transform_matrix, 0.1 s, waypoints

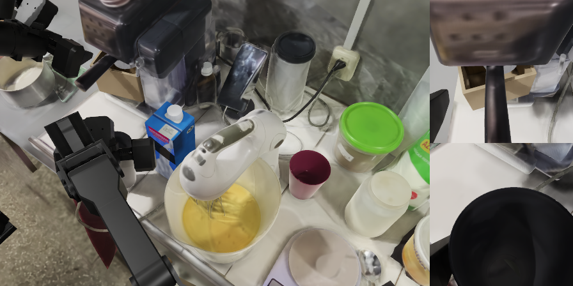R 265 211 145, 55 48 -68, 66 -75 1, 74. L 346 365 290, 77 2 -64, 2 -100 -1, 86. Camera 47 -211 789, 46 33 -82, 59 -81 0
right matrix: 0.507 0.661 0.553 0.265 0.456 -0.750 0.479 0.211 0.732 0.009 -0.682 0.145; gripper: 0.074
left matrix: 0.644 0.015 0.765 0.346 0.004 -1.000 0.017 0.365 0.765 -0.008 -0.644 0.290; gripper: 0.086

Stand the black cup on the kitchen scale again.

right matrix: 0.511 0.661 0.550 0.265 0.455 -0.750 0.480 0.208 0.730 0.005 -0.684 0.157; gripper: 0.058
left matrix: 0.644 0.017 0.765 0.346 0.004 -1.000 0.018 0.365 0.765 -0.008 -0.644 0.290
